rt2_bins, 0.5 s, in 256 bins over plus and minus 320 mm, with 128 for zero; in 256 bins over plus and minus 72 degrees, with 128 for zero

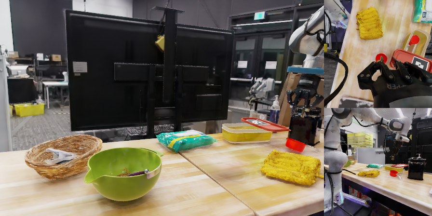R 344 -369 160, 5 33 -94, 100 -1 6, 36. Camera -31 618 318, 79 -58 -17, -59 -81 3

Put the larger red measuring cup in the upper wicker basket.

0 108 118 107 151 127 84 153
